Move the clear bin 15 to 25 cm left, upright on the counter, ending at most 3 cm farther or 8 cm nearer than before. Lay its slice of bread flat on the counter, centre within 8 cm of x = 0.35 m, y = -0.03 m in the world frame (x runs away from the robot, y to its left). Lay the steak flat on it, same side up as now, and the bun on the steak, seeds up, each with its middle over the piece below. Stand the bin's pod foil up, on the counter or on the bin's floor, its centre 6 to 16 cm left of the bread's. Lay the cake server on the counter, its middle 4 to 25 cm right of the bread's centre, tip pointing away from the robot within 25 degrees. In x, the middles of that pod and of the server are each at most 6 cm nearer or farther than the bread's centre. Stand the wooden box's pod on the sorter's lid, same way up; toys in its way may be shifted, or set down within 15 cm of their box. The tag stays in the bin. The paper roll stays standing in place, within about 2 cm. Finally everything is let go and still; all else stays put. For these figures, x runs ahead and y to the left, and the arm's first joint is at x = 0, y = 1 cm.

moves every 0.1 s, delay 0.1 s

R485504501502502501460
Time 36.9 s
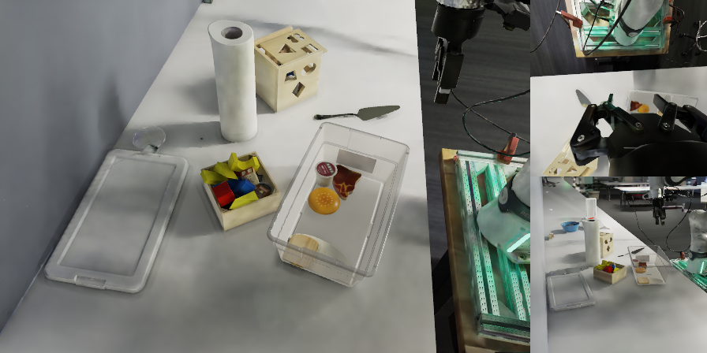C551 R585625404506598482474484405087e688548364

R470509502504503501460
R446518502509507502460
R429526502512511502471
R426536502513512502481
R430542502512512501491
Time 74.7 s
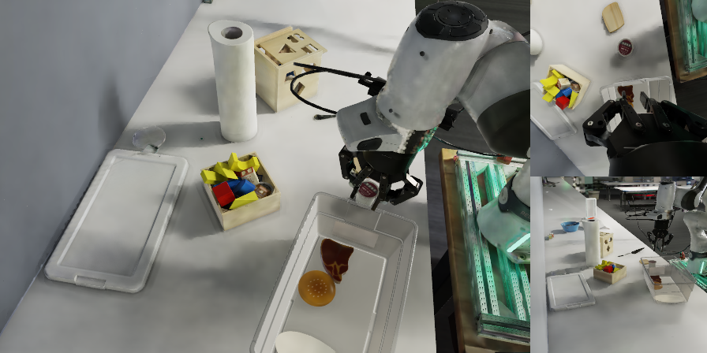C551 R545643354494600504584507445036e658535376

hold
hold
hold
R496507493502491498540
R493513486503482497540
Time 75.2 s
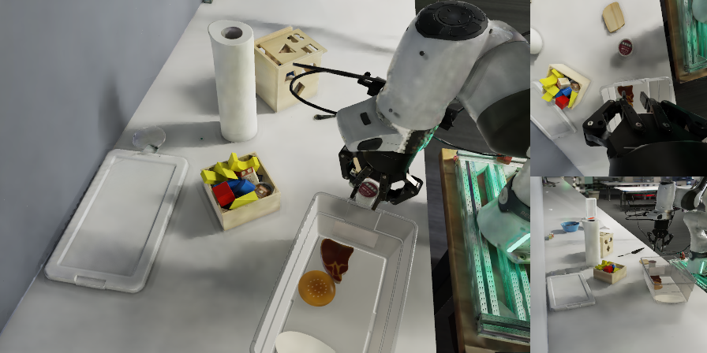C551 R545643354494600504584507447038e658535377

R490520480505471495540
R486524477507463494533
R481526477509458494524
R479526477511456495514
R477529478511457496505
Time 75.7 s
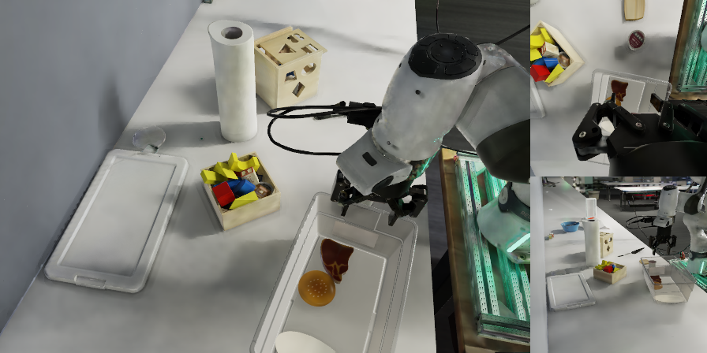C551 R545648347498600508599503485080e651534376

R478532479511459498500
R481532485508471499500
R484530492505483499500
R486521497503492500500
R488512498502496500500
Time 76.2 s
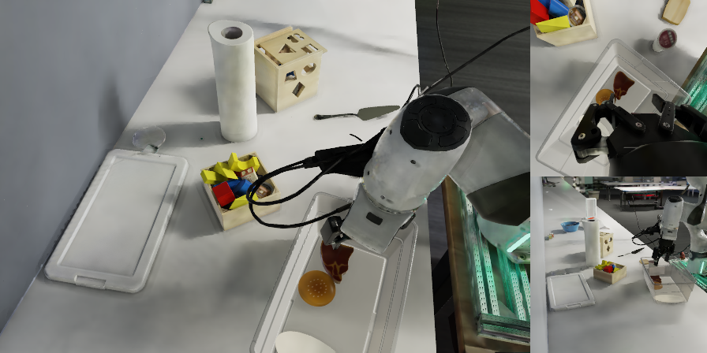C551 R542658342496599516597500524083e639533373

R488506499502497501500
R489502499
R489502499
R490502499
R491503499
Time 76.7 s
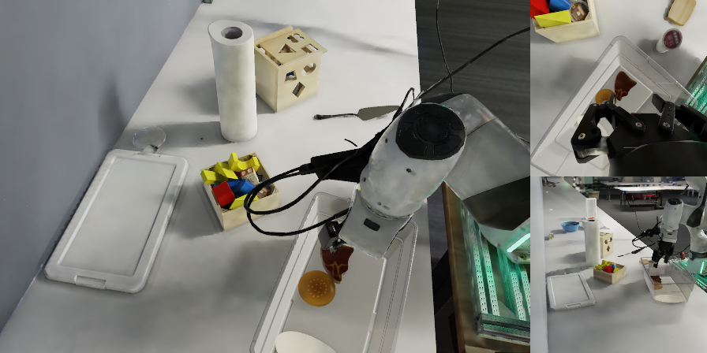C551 R541660342496599516596500527083e637534372

R494503499
R496503500
R498501500
hold
hold
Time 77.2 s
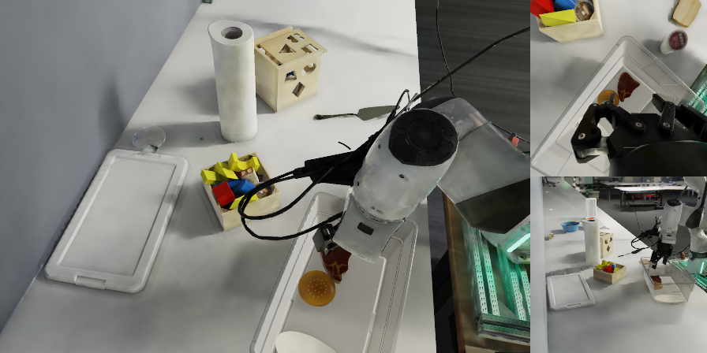C551 R539661341496598517596499528083e635534371

hold
R502499500
R502499500
R502499501
R502499501
R502499501
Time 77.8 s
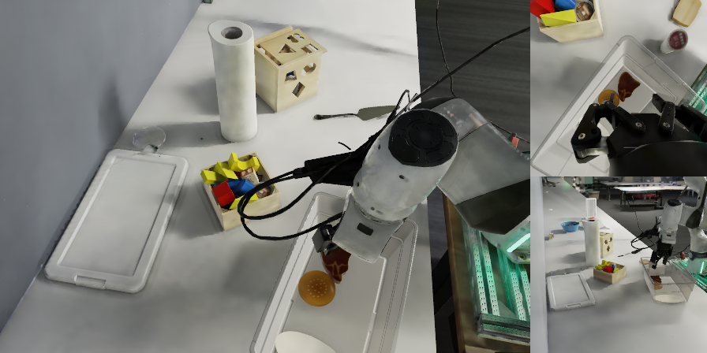C551 R539661341495598517596500528083e634534371

R502499501
R501511503500501500500
R499522505
R499534506499502500500
R498542507
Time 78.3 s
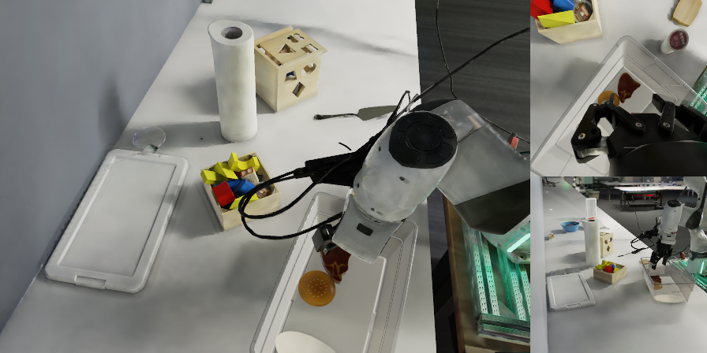C551 R539663342495598517596500527083e633534371

R498543506499502499500
R498541506
R497533504
R497526503
R497521503
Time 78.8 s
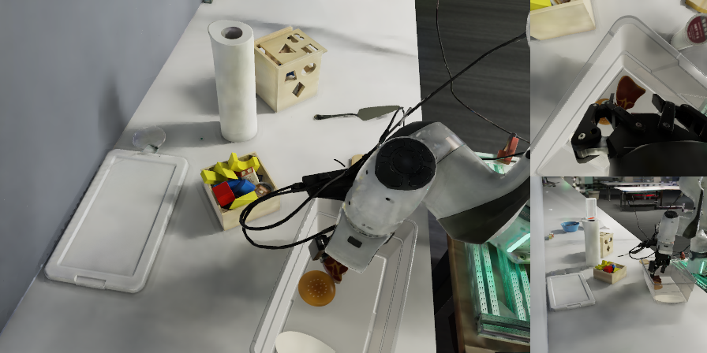C551 R539676344496598517597500525083e625536369

R497519503
R498513503
R499508502
R499505502
R499503502
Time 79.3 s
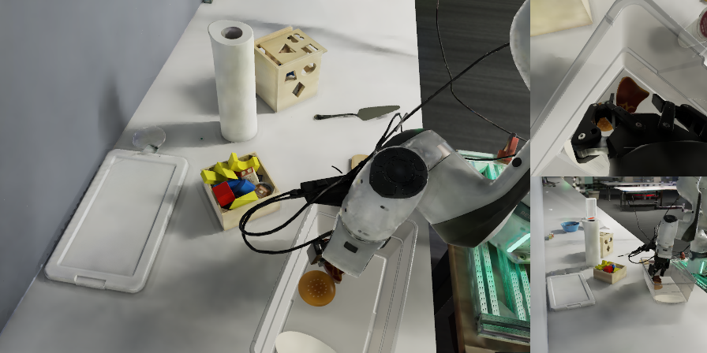C551 R538680345496598517597500525083e621537368

R499503502
R499503502
R499503501
R500503501
R501503500
R501502499
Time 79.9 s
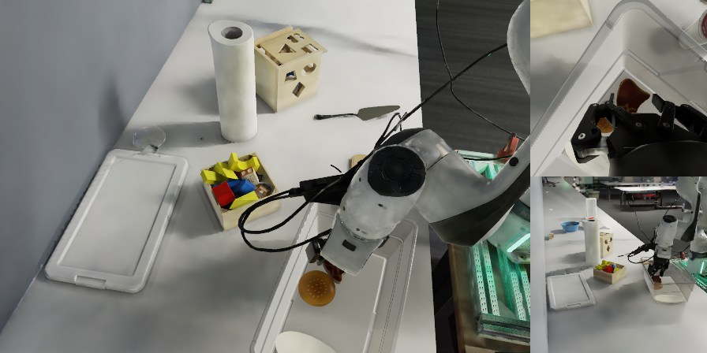C551 R538680345496599517597500525083e620537368

hold
hold
hold
hold
hold
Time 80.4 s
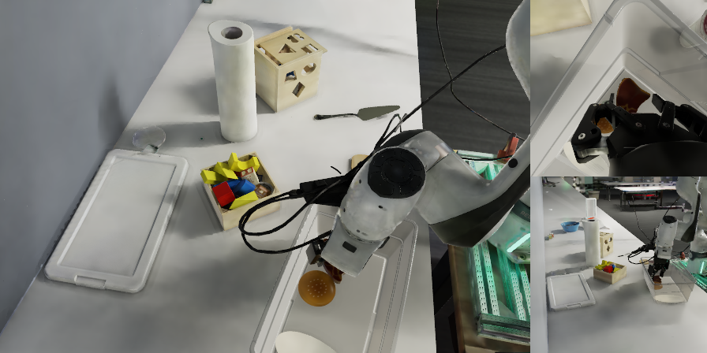C551 R538681345496599517597500525083e620537368

hold
R500499500500500500461
R500499500500500500461
R500499500500500500464
R501498500500500500474
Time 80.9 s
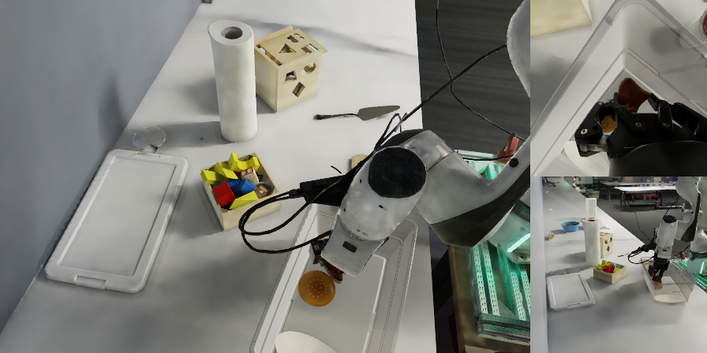C551 R538681345496599517597500525069e621537368

R501499501500500500475
R501499501500500500475
R502488498
R503476496500501500490
R505451495500505499490
R509428494501508499490
R514411502500512499490
R519403509500514500490
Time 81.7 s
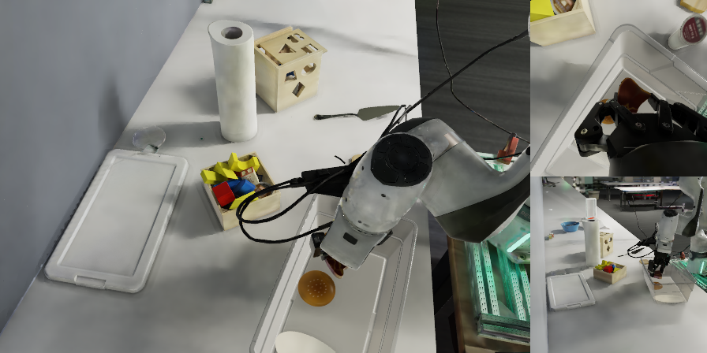C551 R538670344497598517598500520069e628535370

R523415518499515500490
R524430524499514500490
R520457519499510499490
R514478512499507498490
R511493505499504498490
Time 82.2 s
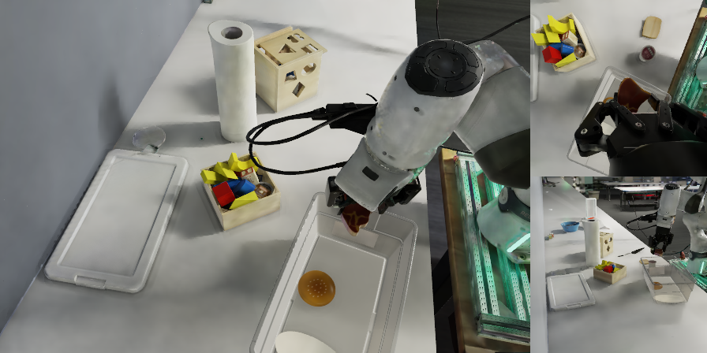C551 R542643350497598518600502505069e648533376

R509499501499503498490
R508500500499502498490
R507499500
R505498500
R504497500
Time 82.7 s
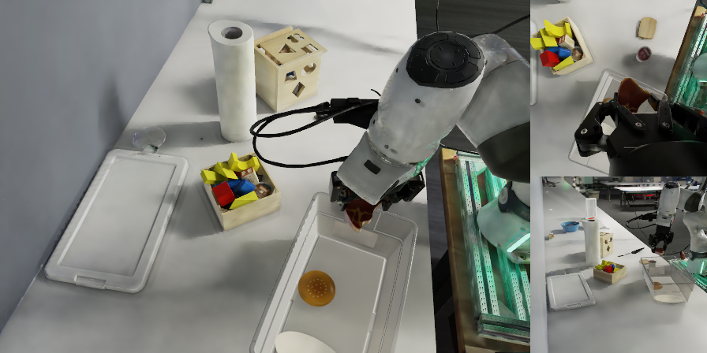C551 R544643351499598517600500502069e650534376

R503497500
R502497500
R501498500
hold
hold
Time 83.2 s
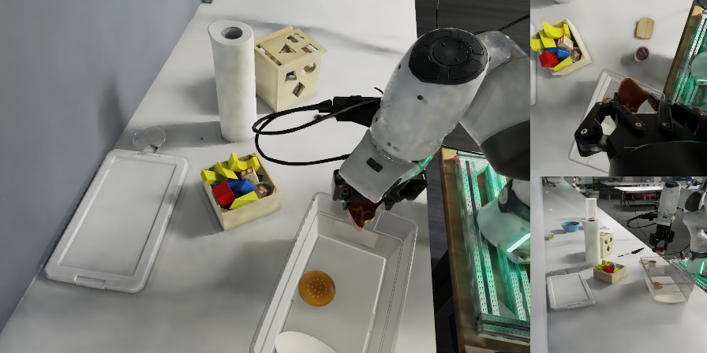C551 R545642350500598517600500502069e651534376

hold
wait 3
R503498511500502499490
R506497523500505500490
R514504545500513500490
R521512563500520500490
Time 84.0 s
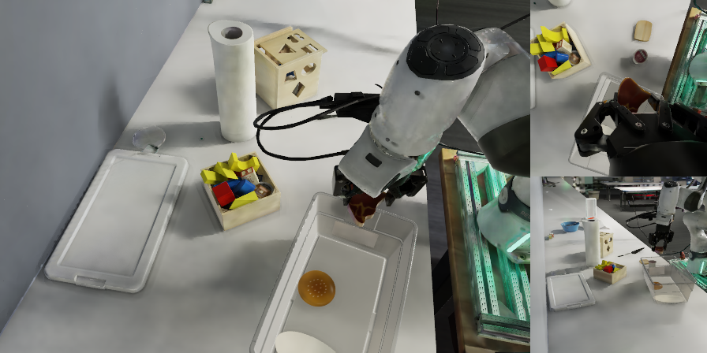C551 R546642354501598518600499499069e652534376

R526523576500529500490
R529531580501535501490
R527538579501538502490
R525543577502539503490
R523549573502536503490
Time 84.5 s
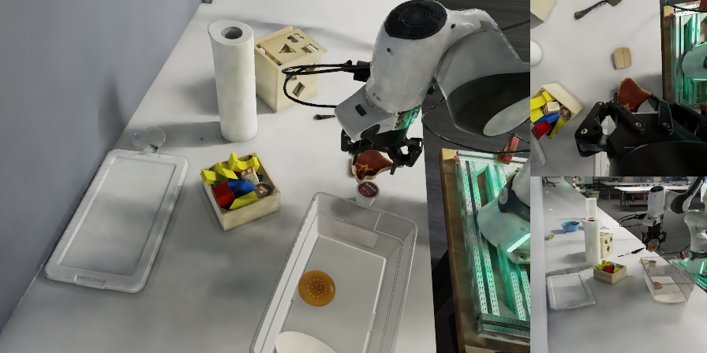C551 R556652382510598514592496462069e657535376

R521554569503534503490
R513556550503525502490
R506556533502518501490
R499546516502510500490
R495535508502506500490
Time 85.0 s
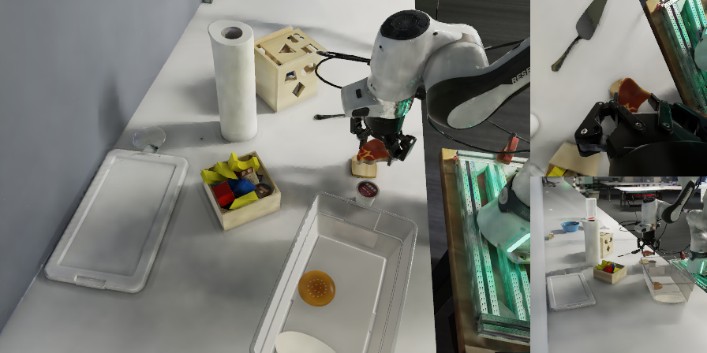C551 R564669403512599511574498433069e651534376

R493527505503503500490
R493522505503502500490
R494515505503502500490
R495511505
R494507505
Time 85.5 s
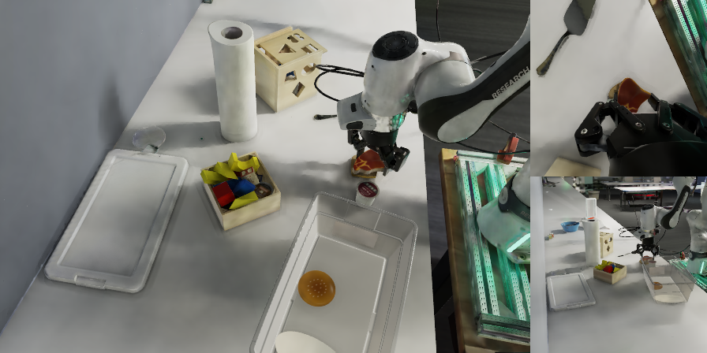C551 R564677403513599511573498431069e642533378

R494505505
R494505505502501501514
R494505505502501501514
R495504505502501501514
R496503503501501500506
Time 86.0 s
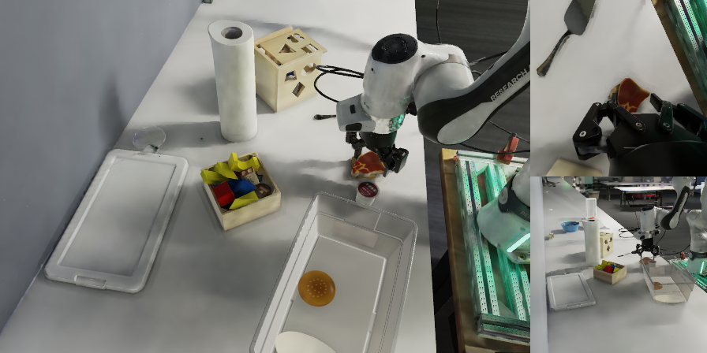C551 R564678404512598512572499431080e640533378

R497502502
R498501500
hold
hold
R500499498
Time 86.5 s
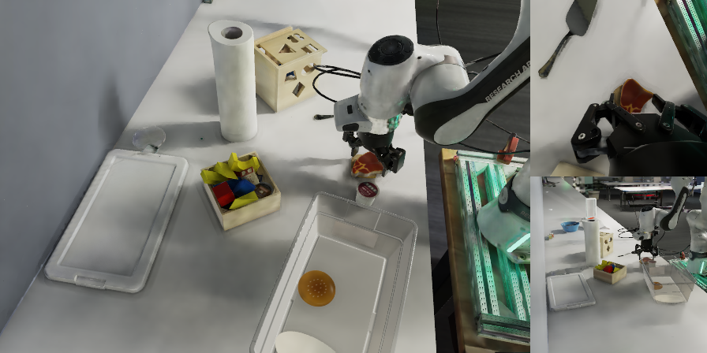C551 R563679405513598513572500430082e638534379

R500499498
hold
hold
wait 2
R501483500500501500505
R501467499500502500505
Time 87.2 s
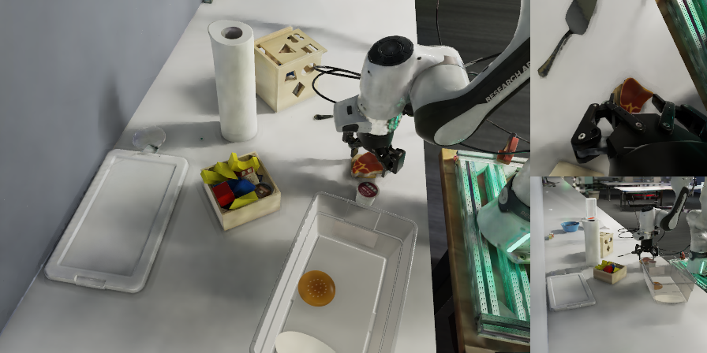C551 R563679404513598513572500430083e639534379

R495447486499509501500
R490431472498516502500
R482431449497525504500
R477437433497530504500
R473452421497536504500
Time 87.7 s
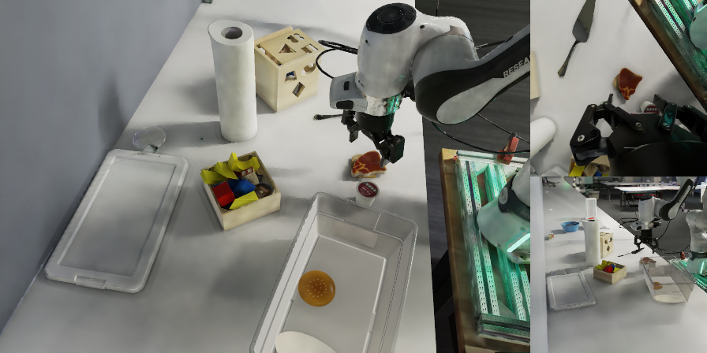C551 R557661397512599510558501419087e649534377

R470464416497540503500
R468476415497543503500
R466483415497544503500
R464492414497544502500
R462498413498544502500
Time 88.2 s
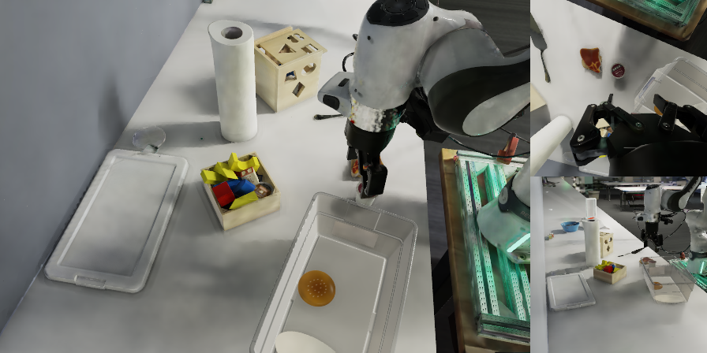C551 R544648366505600502509502400087e650534373

R459508412498541502500
R457515412498539502500
R462528422498532501500
R466538433498526500500
R476541457499517499500
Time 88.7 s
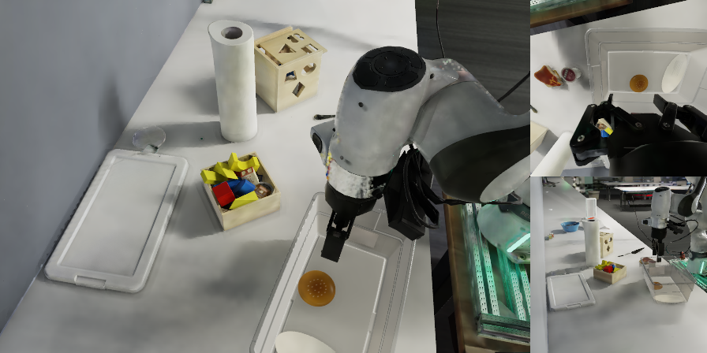C551 R531650336499600501460500408087e636534369

R484540476499510498500
R491528489499505498500
R495515495
R497505497
R498501498
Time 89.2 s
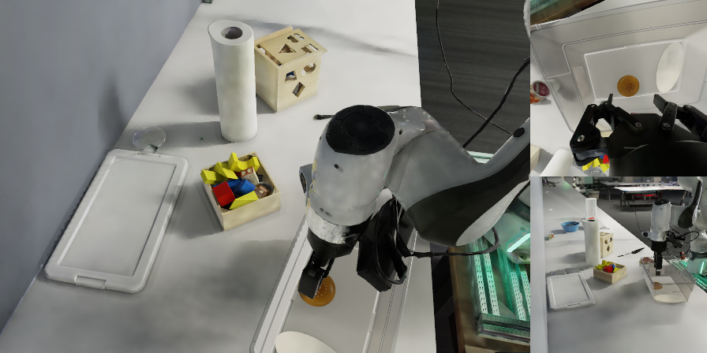C551 R526661328500600500450500414087e622536368

hold
hold
R501502499
R501502499
hold
hold
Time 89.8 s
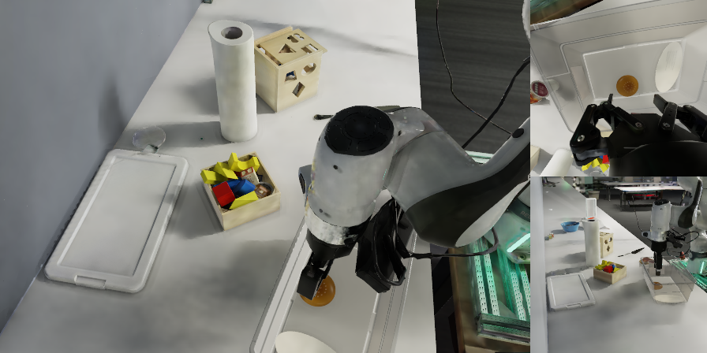C551 R526661327500600500450500414087e621537368

hold
hold
hold
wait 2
R500511501
R499522502
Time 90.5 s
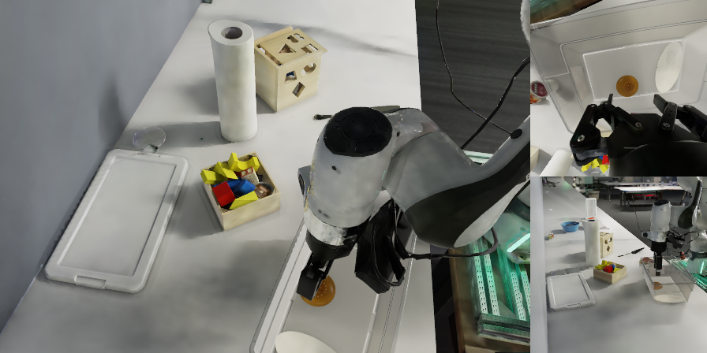C551 R526661327500600500450500414087e620537368

R499533502
R499541503
R501541503
R501539503
R501530503
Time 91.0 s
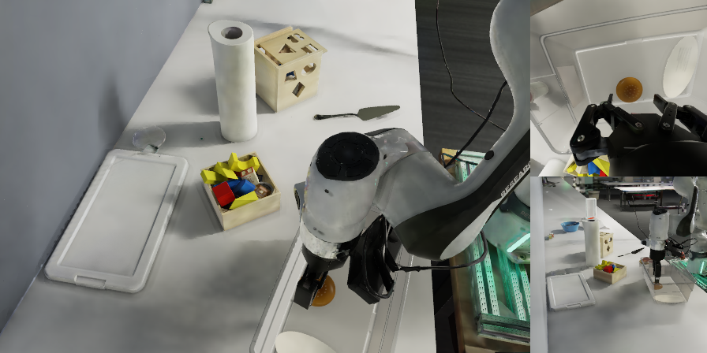C551 R525672328501600500450501413087e613539368

R501522503
R501517503
R501515503
R502509503
R502504503
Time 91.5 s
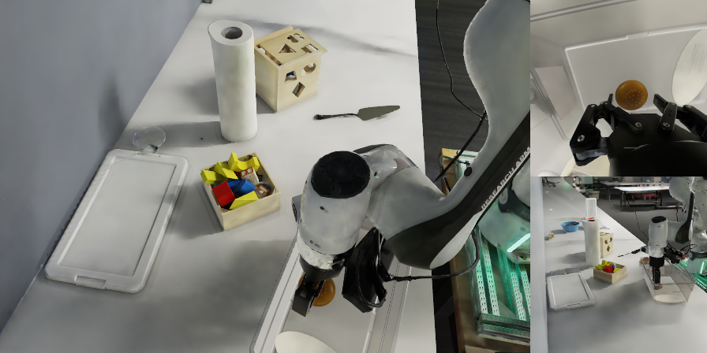C551 R525680328502600499450500413087e608542368

R503501503501501501460
R503499503501501502460
R503499503501500502462
R503499503500500501472
R504501504500500501477
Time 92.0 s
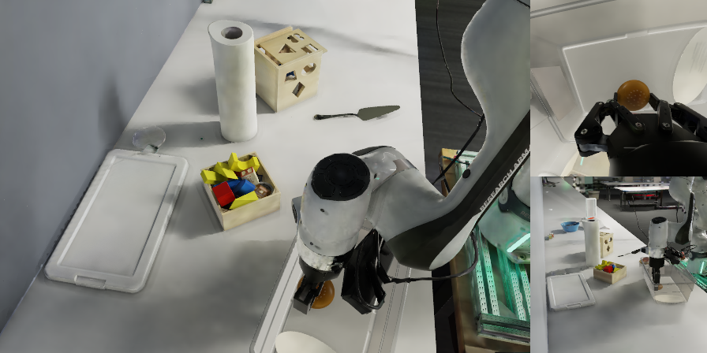C551 R525681328501600500450500414069e607542368

R504501504500500501477
R505492503500500501477
R506483502
R509465503500504500490
R511447502500509500490
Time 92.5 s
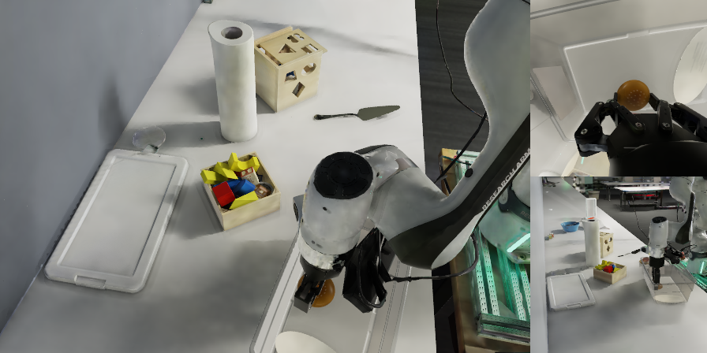C551 R525680328500600500449500414069e609541368

R517433511500515500490
R523426519501519500490
R529432532501524500490
R534441543500527500490
R533458545500525500490
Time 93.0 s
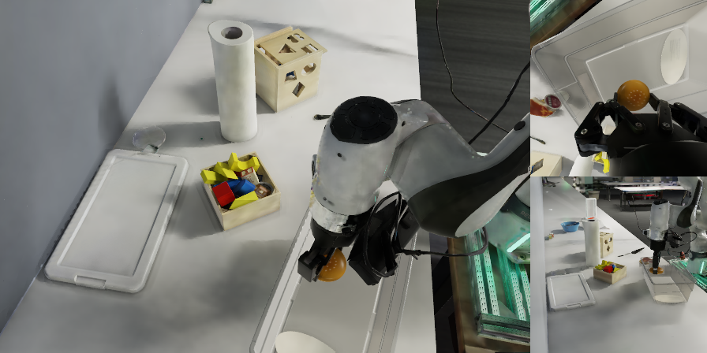C551 R528659334500600500432500427069e626536368

R530471542500522500490
R523483527499514499490
R516491513499508499490
R510495503499504499490
R507496499
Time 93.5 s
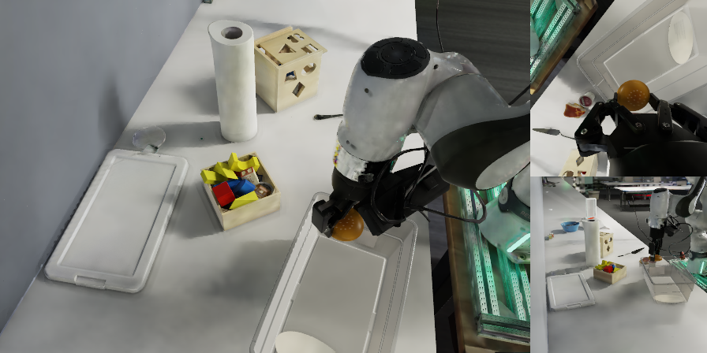C551 R535650346499600501418500443069e642534369

R505496498
R504495497
R504495498
R503496499
R502497499
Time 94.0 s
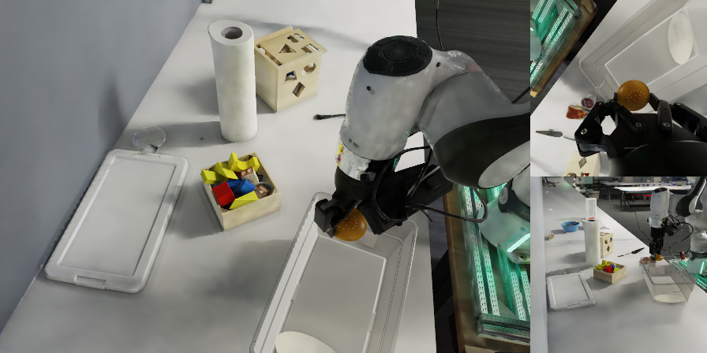C551 R537650346500600500417500444069e643534369

hold
hold
hold
hold
hold
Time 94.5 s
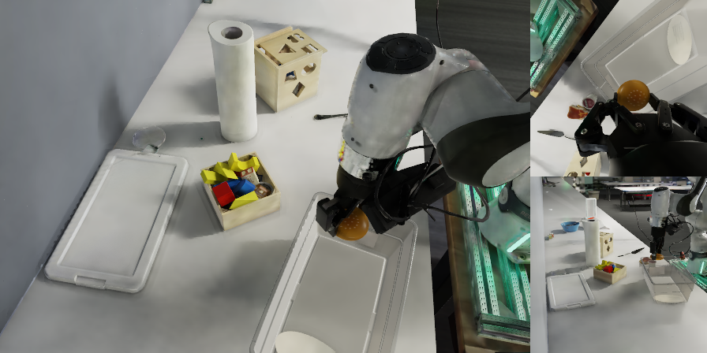C551 R537649346500600500417500445069e644534369

R503496510500502500490
R507492520500504500490
R516492542500511500490
R524494560499517500490
R530500573499524501490
R534506578500529501490
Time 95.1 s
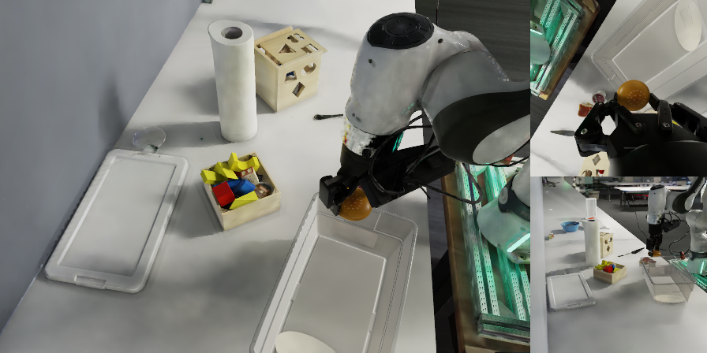C551 R541648358502600500411501455069e649534369

R536512578500533501490
R536516576501535502490
R533523574501535502490
R530528573502534503490
R526538566502530502490
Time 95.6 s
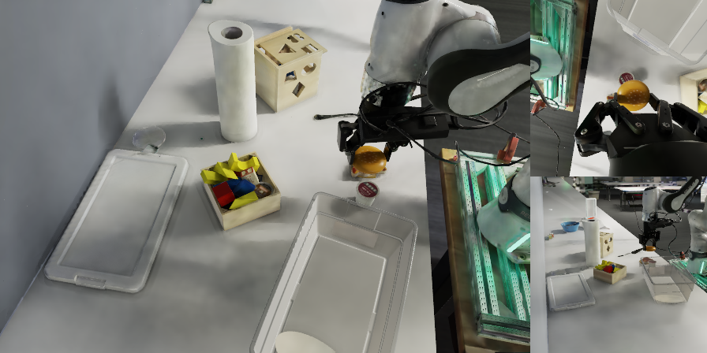C551 R555654388502600498400502495069e658535367

R522545560502526502490
R513547540502518501490
R505546523502511500490
R498538510502506500490
R494529505502503500490
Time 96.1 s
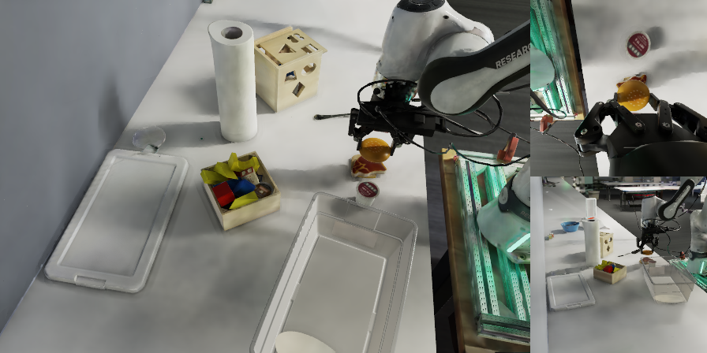C551 R563668405500600498402501521069e653534368

R493523504
R494519504
R494514504
R495510503
R495507503
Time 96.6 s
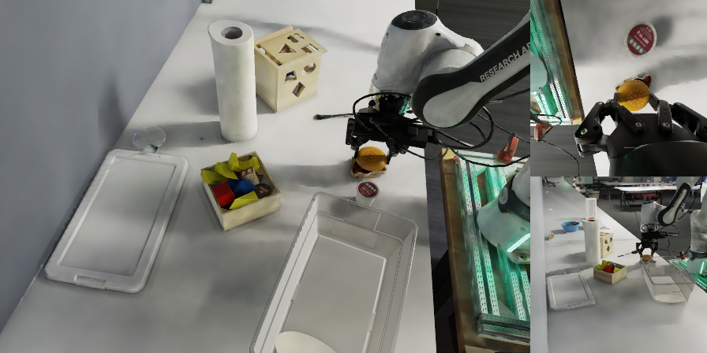C551 R563675405500600498403501523069e646533371

R495506503
R495505504502500500514
R495505503502500500514
R496504502501500500514
R496503501501501500506
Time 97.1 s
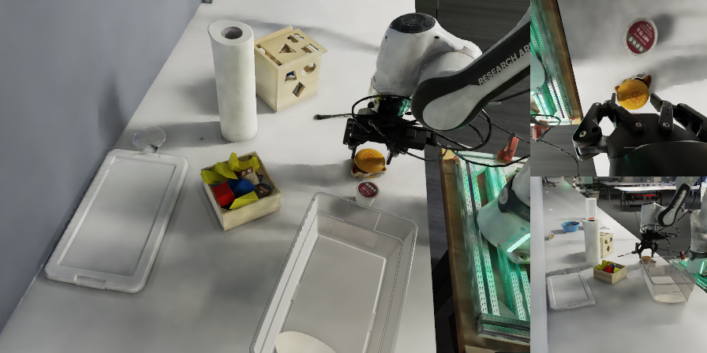C551 R563676406500600500403500523080e644533372

R497502501
R497500500
R498499500
R498499499
hold
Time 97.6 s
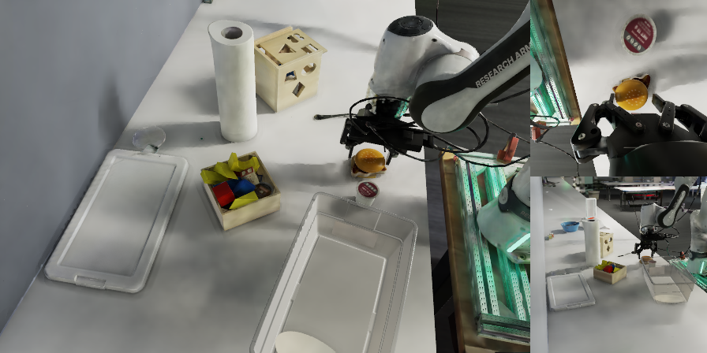C551 R562676406500600501403500524083e643533373

hold
hold
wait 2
R501485500499500500505
R501470500499501500505
R498455514500513500460
